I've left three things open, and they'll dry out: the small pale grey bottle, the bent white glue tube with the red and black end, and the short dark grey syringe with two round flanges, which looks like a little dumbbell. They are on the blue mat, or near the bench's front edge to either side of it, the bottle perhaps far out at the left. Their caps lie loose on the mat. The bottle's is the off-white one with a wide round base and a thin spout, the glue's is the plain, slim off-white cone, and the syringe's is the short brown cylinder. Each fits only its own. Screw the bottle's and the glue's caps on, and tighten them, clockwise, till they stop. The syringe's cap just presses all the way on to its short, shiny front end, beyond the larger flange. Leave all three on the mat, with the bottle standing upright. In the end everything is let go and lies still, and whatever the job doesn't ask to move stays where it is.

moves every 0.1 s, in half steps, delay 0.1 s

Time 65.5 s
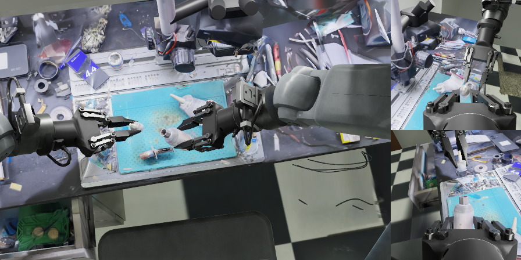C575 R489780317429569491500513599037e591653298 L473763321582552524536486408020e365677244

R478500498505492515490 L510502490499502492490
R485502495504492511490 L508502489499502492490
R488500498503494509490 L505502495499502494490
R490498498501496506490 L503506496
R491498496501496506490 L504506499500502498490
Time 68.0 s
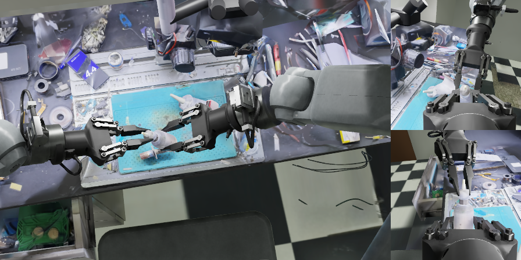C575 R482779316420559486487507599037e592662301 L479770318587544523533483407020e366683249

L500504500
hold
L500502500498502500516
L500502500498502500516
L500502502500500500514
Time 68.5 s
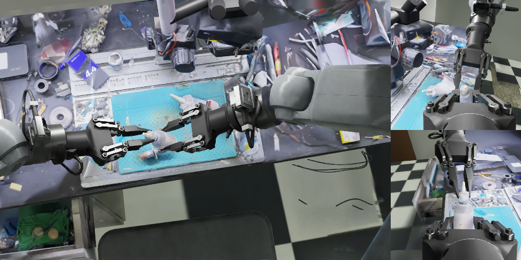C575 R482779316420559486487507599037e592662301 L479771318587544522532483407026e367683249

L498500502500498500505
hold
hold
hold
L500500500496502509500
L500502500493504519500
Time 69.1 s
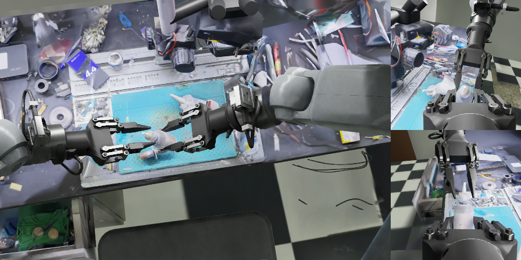C575 R482779316420559486487507599037e592662301 L479771318586545522533483407035e367682250

L504494501493506527500
L502496500492508533500e516470521
L504494501490508533500e521468528
L504492503490508531500
L503492505492508531500
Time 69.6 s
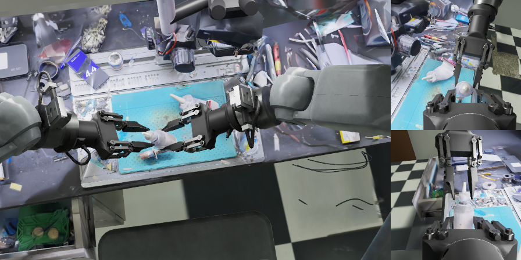C575 R482779316420559486487507599037e592662301 L478772317572568512532482407035e371674256

L501494506492506533500
L501496506492506533500
L501496506492506533500
L501496506494504519500
L501494506e520476512
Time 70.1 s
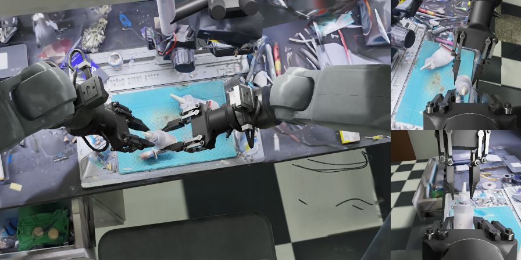C575 R482779316420559486487507599037e592662301 L478772317551586501532483407035e382663267

L497498504e508486501
hold
hold
hold
L500500502500500498479
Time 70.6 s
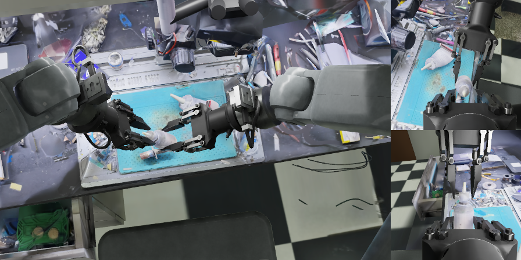C575 R482779316420559486487507599037e592662301 L478771318550587501532483407035e384661268

L500500502501500496479
L502506500509514497485e515480507
L504512499514526499494e522476512
R498496498 L502510498510520502495
R496494497 L500508498528546501495
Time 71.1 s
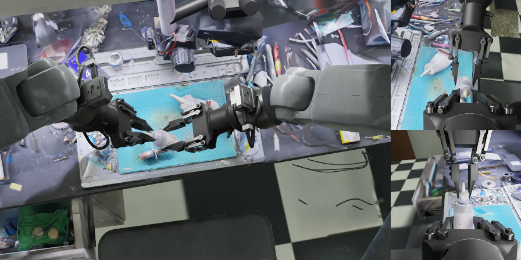C575 R483780317421560486488507599037e592662301 L479772318551586501521489403021e386658269

R494494497 L500506498549582501504
R493494495 L499504496555594502500
R495494495 L499504496555594500500e485516493
R495494495 L499504496555592500500e475528489
R497496493 L501506496555592500500
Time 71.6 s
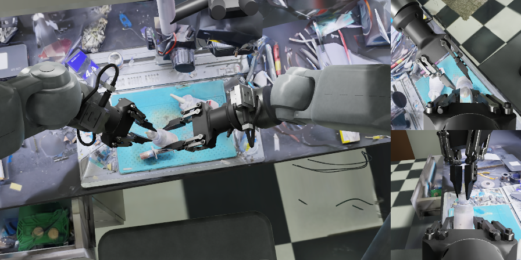C575 R483780317421559487488506599037e592662301 L479772319552586501450532420021e386658268

R499498494 L501504496555592500500
R499500494 L500504498555592500500e472538489
R499500494 L500504498555592500500e466554486
R499500494 L502504498555592500500
R499498496 L500502498553592499500
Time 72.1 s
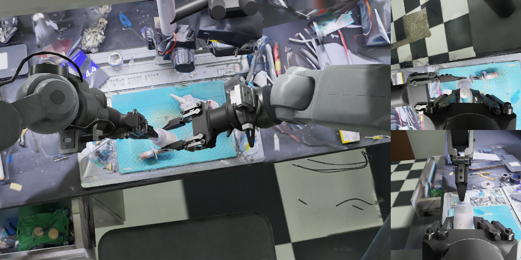C575 R483780317421559487488506599037e592662301 L480772319552585501415552509021e380665266

R499498496 L500500498555594500500
R497500495 L502500500559600498500
R497500495 L502500498563608499500
R499500496 L499500496569618502500e511476506
R499500496 L497502493573626503500e515468507
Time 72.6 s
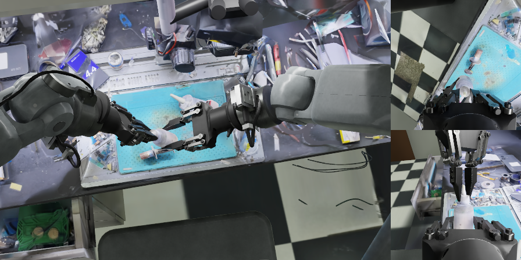C575 R483780317421559487488506599038e592662301 L481771319553585501450531581022e376672264

R497500493 L494502491560606505490e515472509
R499500496 L490504490544578506490
R500504500 L486500498518532503490
R504504503 L485494503504504503490
R505506505 L487496504
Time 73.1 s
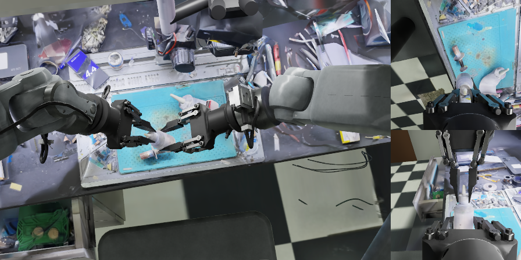C575 R482778316420558486487507599037e592661301 L481770317552585498509497600021e379667264

R508508503 L491500504
R509510504 L493502505
R509510504 L493502505
R508510503 L493502505
R508510503 L493502505
R508508503 L493502503
R508508503 L493502503
R508508503 L493502505
R508508503 L493502505
R508508503 L493502503
R508508503 L493502503
R508508503 L493502505
R508508503 L493502505
R508508503 L495506503508512501490
R508508503 L497508504516526501490
R506508501 L497506504532552502490
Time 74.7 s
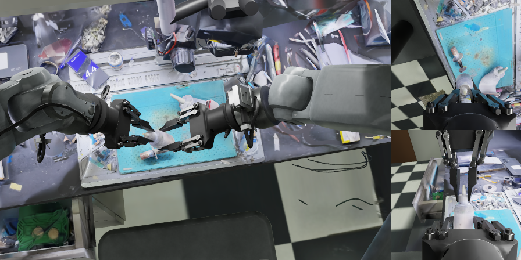C575 R482778316420558486487506599038e592661301 L480770317552585499515492599021e378667264

R504506501 L495504503544574502490
L498500502526546501490
L497498504506510499490e496506499
L497498504e494508497
L497498504
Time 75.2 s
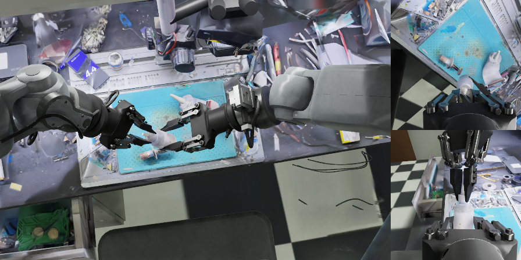C575 R482779317420559486487506599037e592661301 L480771316551586498547473584021e379667265

L497498504
L497498504
L499498504
L499498504
L499498504
L499500504
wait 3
L500500502502500500516
L500500502502500500516
L500500500500500500512
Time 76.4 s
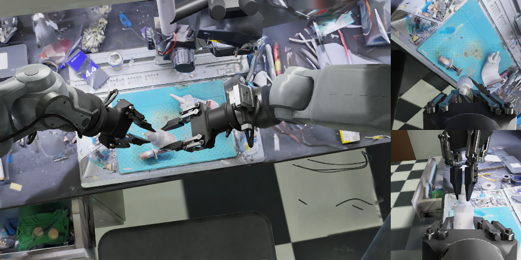C575 R483780316421560486488507599037e592661301 L479771318551586500547472584032e379667265

R494490501 L503502492
R494490501 L503502492
R494492501 L503502492
R496496501 L503502494
L494490497
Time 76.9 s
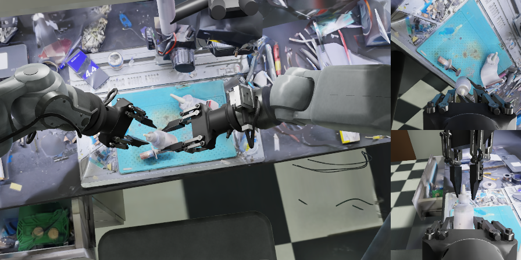C575 R483779316421559486488507599037e592662301 L480771317551586500547472584035e379667264

L486478498
R504498501501508504490 L475460502
R508498501503516509490 L471450503
R518504499504524513490 L469446505
R522504500503530515490 L469446503
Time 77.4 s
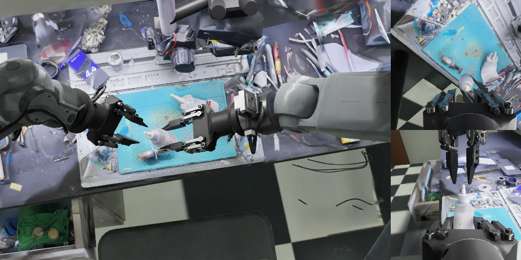C575 R483778317417555494495504600037e596663300 L475763316551586498547473584035e376665259

R523508494501528514490 L454466498
R519506495502524513490e556544473 L437486491
R519508497500522510490e554546473 L425500487e462530442
R513502498499516508490 L451500491e475526461
R514502499502520511490 L459498493
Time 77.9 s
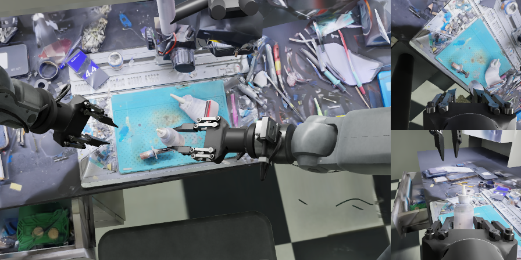C575 R487779318412546513516501599037e608672294 L461758314551586499547473584035e369666247

R518504501505530515490 L447500488
R524514492501534516490e553578465 L460500495
R524516490499532518490e554588461 L486500501
R527514499501534518490 L497498504
R525518498501534516490
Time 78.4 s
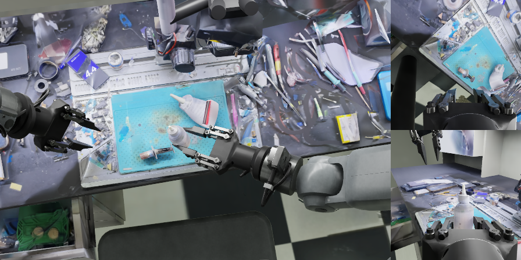C575 R491779319413532538540500592037e617687288 L454758312552586499547473584035e366669241

R520522491501534516490e514590480
R518524489501532518490e510600477
R522528490501534518490
R519532493501532516490
R510534488501530516490e480608484
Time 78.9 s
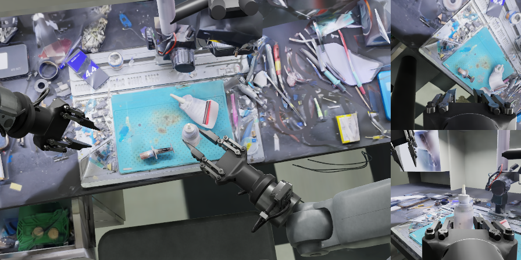C575 R497782321426516565566505575037e618707285 L453758313551586499547473584035e366669241

R508534489503530517490e481614472
R510542490500522512490
R506544489497510506490
R505534495500506502490
R503520496e505528474
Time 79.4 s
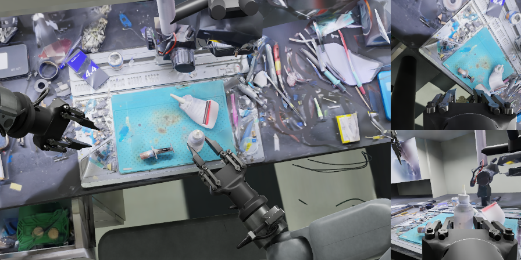C575 R499789320438507578578511562037e614726282 L453758313551586499547473584035e366669241

R501516496e512522470
R506518499
R508520501
R502512498
R500510498e508514477
